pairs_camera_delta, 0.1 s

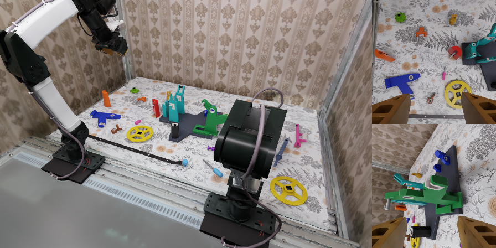R 180 -2 816, -29 -27 92, 47 80 38, 50. L -270 -275 853, 20 40 89, 93 20 -30, 51. Camera 598, 0 -82 -58

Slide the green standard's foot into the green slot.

R: position x=-8 y=+11 z=+10 rotation rx=-1.4 ry=+9.5 rz=-6.8 grip=+13 | L: position x=+0 y=+0 z=+0 grip=-1
